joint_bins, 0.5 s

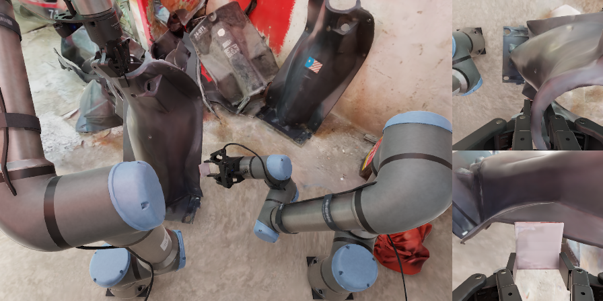R joints -25 -99 -140 24 92 -58, 341 89 170, 31 75 -59, 71 23 67, 49. L joints -74 -89 -57 -135 87 -71, 393 302 531, -16 -11 -98, 99 -7 -15, 17. Camera -134 40 980, 57 -2 -82, 1 -100 3

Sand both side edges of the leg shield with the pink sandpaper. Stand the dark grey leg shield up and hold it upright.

146 116 115 158 105 131 111 128 128 128 128 128 128 1
